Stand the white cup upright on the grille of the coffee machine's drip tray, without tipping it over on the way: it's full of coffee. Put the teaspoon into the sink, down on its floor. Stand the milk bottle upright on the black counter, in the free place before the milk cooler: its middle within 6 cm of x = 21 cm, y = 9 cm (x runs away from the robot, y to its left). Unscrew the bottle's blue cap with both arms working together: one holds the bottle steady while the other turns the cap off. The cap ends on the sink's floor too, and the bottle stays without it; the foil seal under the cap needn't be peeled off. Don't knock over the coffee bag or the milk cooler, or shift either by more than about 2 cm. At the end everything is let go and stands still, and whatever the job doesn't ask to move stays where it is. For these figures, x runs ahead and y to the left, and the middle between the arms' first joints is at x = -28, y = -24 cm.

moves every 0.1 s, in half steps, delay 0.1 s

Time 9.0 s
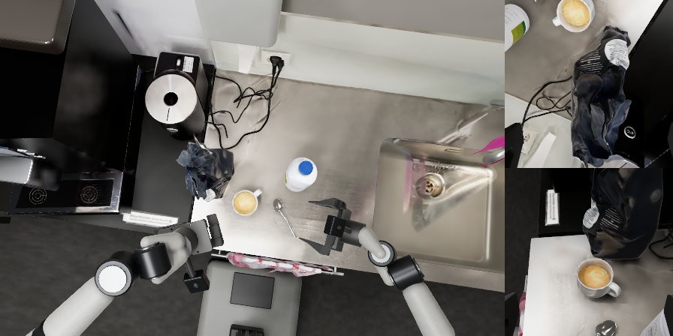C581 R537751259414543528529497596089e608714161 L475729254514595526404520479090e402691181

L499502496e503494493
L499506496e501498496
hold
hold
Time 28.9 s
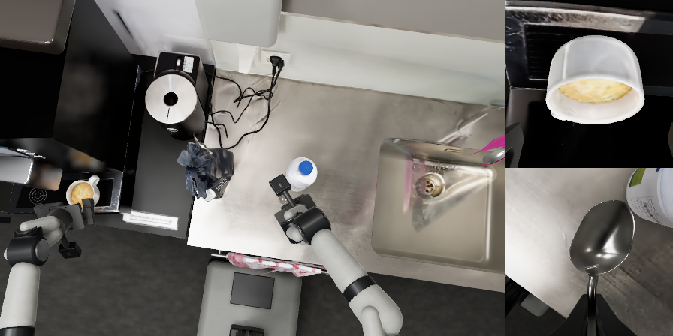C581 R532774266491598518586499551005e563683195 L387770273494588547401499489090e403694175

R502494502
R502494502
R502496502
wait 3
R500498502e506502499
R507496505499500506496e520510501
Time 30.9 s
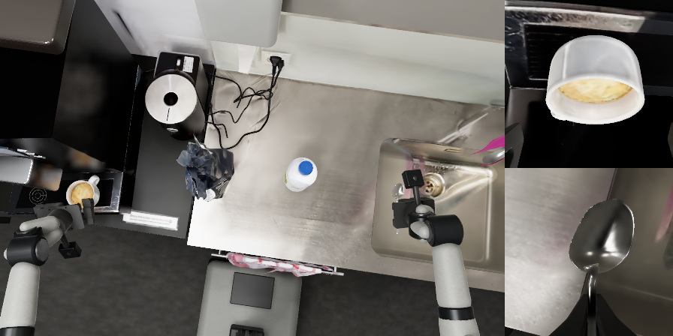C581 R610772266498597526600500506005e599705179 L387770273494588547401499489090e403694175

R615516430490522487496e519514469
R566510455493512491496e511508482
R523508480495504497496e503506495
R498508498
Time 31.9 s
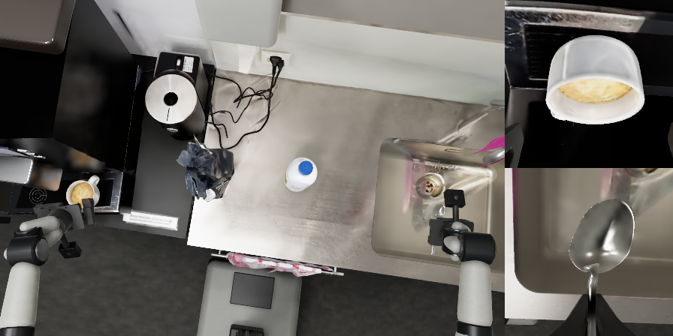C581 R631774254509598520599492492005e603708173 L387770273494588547401499489090e403694175

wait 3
R498516500
R498532500
R500552502
R502564500
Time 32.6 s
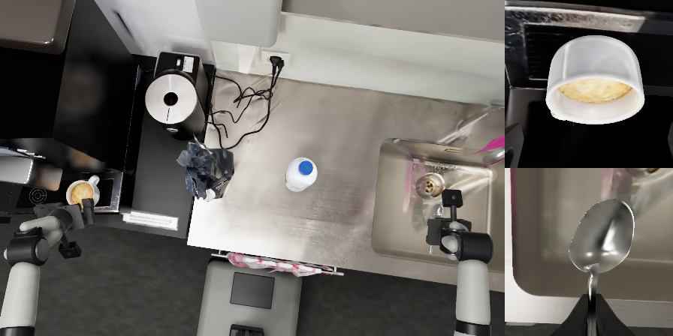C581 R631777254509598520599492492005e603710173 L387770273494588547401499489090e403694175

R500572498
R502574498
R502574498
R504574497
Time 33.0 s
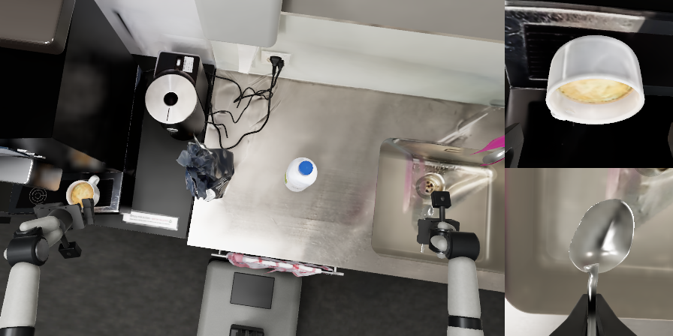C581 R630791254509598520599492493005e604715174 L387770273494588547401499489090e403694175

R506574497
R506572497
R504572497
R506574497
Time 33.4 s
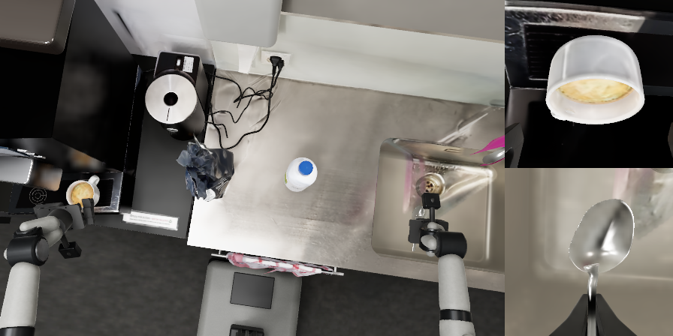C581 R630805255508598520600494493005e604721177 L387770273494588547401499489090e403694175

R506574497
R504574497
R502572498
R502572500
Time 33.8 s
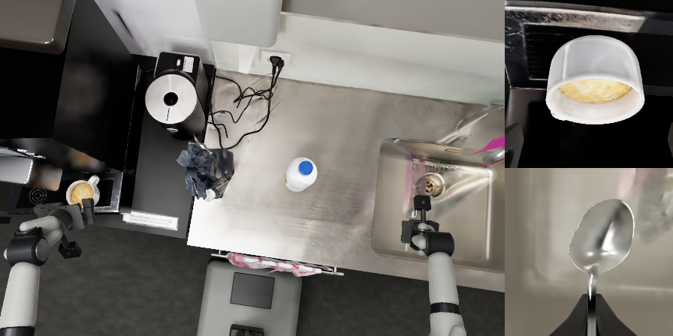C581 R630819254509598519599493493005e603729179 L387770273494588547401499489090e403694175

R504570499
R500572500
R498572500
R496572501
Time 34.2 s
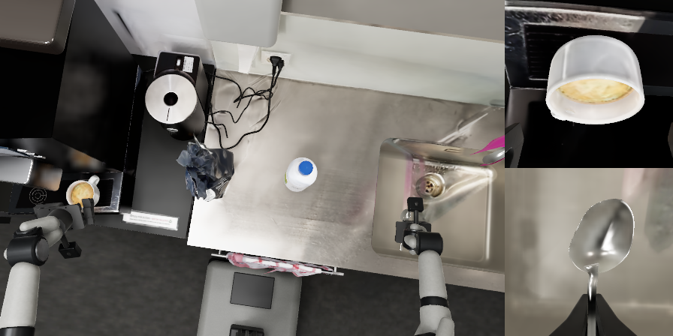C581 R631833254510598519599492492005e601737182 L387770273494588547401499489090e403694175

R496572501
R498572500
R498570500
R496564501
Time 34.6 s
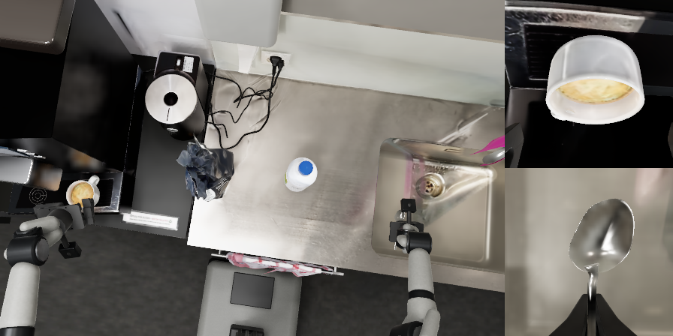C581 R631847254510598519599492492005e597746187 L387770273494588547401499489090e403694175

R494542503
R495532505
R501530506
R500530502
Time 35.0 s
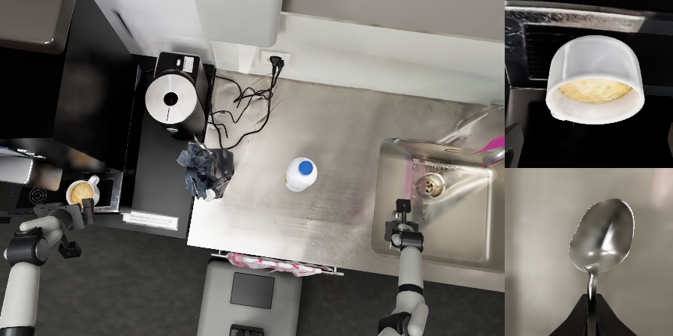C581 R631855255510598519599492492005e592752191 L387770273494588547401499489090e403694175

R496528501
R497522505
R499516506
R499516504
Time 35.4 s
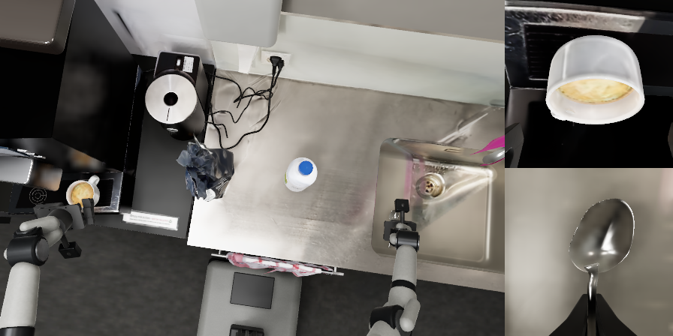C581 R631860255510598519599492492005e588755195 L387770273494588547401499489090e403694175

R498516502
R498518500
R498516500
R496510501
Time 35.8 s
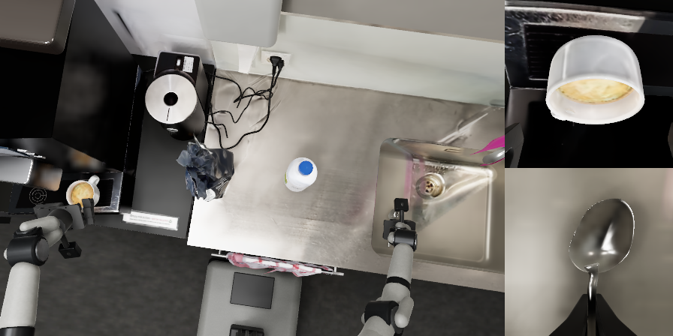C581 R632863256510598520599492492005e585757197 L387770273494588547401499489090e403694175

R496504499
R500502498500500500522
R506498499500500500522
R508496501502502498517
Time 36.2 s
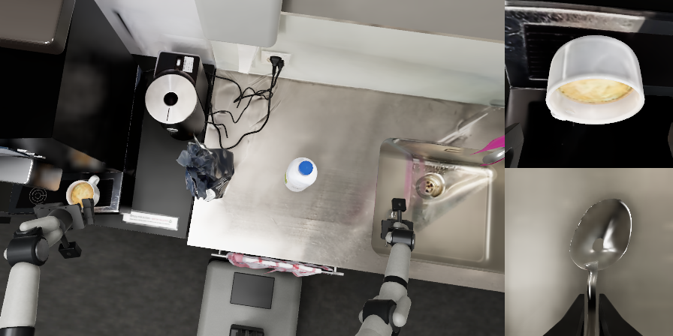C581 R631864256509598520599492492016e584758198 L387770273494588547401499489090e403694175

hold
hold
R506498499
hold
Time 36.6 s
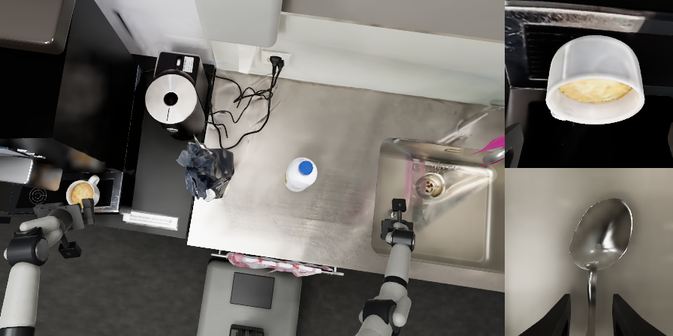C581 R630864256509598520599493492025e584758198 L387770273494588547401499489090e403694175

R504498499
hold
hold
hold
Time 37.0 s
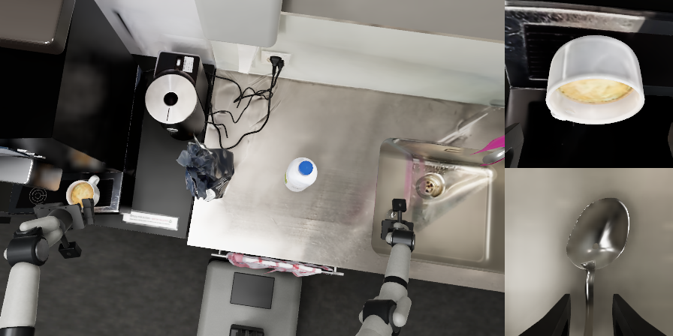C581 R631864256509598520599492492025e584758198 L387770273494588547401499489090e403694175

hold
hold
R500494500 L516502498502502502500
R500488498 L531506493506504501500
R502470498 L553508490512508498500
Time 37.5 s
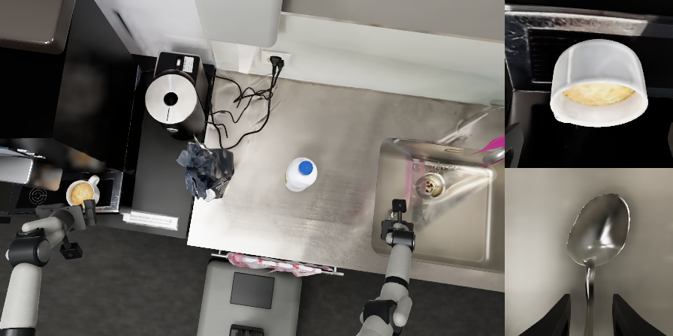C581 R630864255509598519599492492025e585756197 L389771272494588547401499490090e403694174

R504452501 L561506489514510498500
R508446501 L561504487514510498500
R510438496 L561504489516508500500
R505434493 L561506487516508500500
